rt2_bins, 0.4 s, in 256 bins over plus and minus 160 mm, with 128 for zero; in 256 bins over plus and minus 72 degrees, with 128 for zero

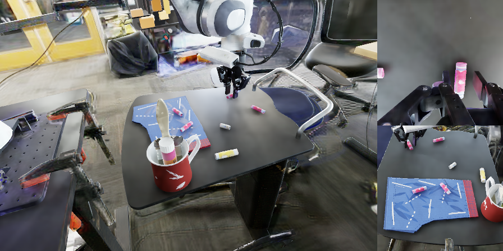R 681 179 17, -2 -1 -100, -35 94 0, 34. Camera 355 -441 414, 18 77 -61, 95 -30 -9

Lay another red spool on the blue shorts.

0 128 128 124 128 128 128 157
